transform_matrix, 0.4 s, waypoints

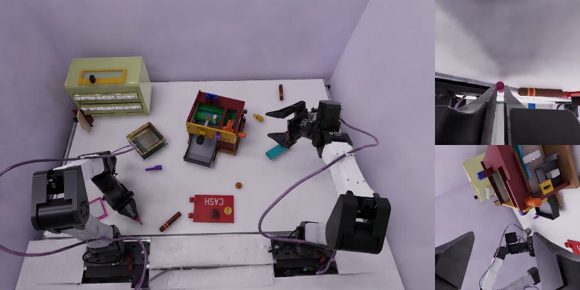R 354 -213 223, 66 57 -49, -48 -18 -86, 75. L 123 265 22, -31 -27 -91, 69 -72 -2, 10. Camera -156 -6 958, 51 -3 -86, -4 -100 1
right matrix: 0.579 -0.479 0.660 0.354 -0.800 -0.178 0.572 -0.213 -0.156 -0.860 -0.486 0.223; gripper: 0.075
left matrix: 0.652 0.692 -0.309 0.123 0.638 -0.722 -0.269 0.265 -0.409 -0.022 -0.912 0.022; gripper: 0.010

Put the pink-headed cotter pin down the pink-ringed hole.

right matrix: 0.578 -0.478 0.661 0.355 -0.801 -0.179 0.572 -0.213 -0.155 -0.860 -0.486 0.223
left matrix: 0.856 0.516 0.035 0.201 0.513 -0.836 -0.194 0.227 -0.071 0.185 -0.980 0.098; gripper: 0.000
